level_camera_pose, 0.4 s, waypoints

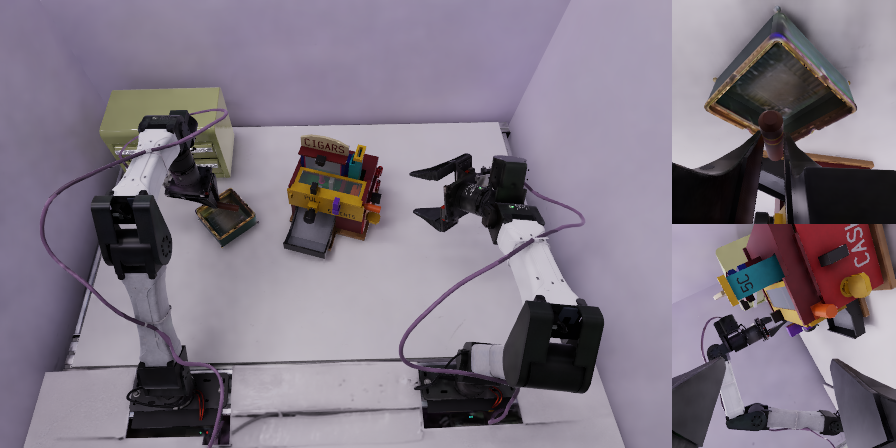R 188 735 517, -60 48 64, 19 86 -47, 87. L -296 859 571, -2 100 -1, 8 1 100, 16. Camera 958, 1 86 51, 100 -1 0
R547684379440548564519586453087 L426715393498600499508501600016

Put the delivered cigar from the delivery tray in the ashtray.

L426723393496600501507500600000
